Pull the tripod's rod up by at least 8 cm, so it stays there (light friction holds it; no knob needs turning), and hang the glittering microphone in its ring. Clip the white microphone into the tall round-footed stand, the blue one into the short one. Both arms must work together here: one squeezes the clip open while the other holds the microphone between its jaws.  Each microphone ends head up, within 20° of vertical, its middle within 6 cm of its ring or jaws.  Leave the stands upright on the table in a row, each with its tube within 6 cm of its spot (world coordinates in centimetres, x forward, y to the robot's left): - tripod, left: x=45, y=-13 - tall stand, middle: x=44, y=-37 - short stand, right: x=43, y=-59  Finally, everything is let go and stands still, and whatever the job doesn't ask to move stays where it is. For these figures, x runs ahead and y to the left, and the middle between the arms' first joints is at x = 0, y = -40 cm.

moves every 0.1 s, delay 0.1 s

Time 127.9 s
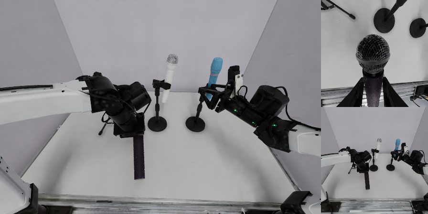C541 R547571360439497579422487439073 L483607334518592533597478507040

L478418533531502489490
L476417532531502490490
L476418531529502493490
L477414530529502494490
L485429524524502495490
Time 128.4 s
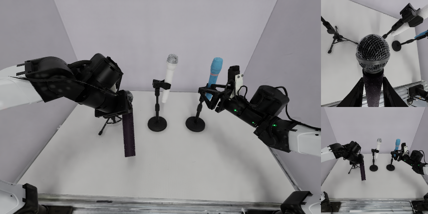C541 R547571360439497579422487439073 L474584342529577556595468496040

L484424523524502495490
L481420522524503495490
L484430519521501495490
L480423518522502496490
L479420515522503497490
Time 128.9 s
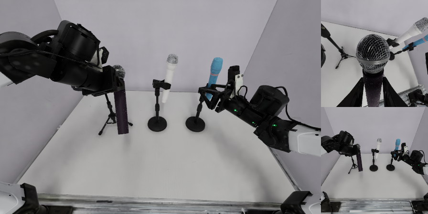C541 R547571360439497579422487439073 L468565349533564569593467487040

L482431514519502497490
L480428515520502498490
L479432515519504500490
L473422520522505501490
L468415524524505502490
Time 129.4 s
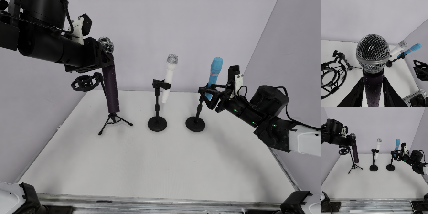C541 R547571360439497579422487439073 L461544355535550579593469479040

L464424526524506507490
L462434528524508511490
L468456524519508513490
L477470517516508512490
L488477509513508509490
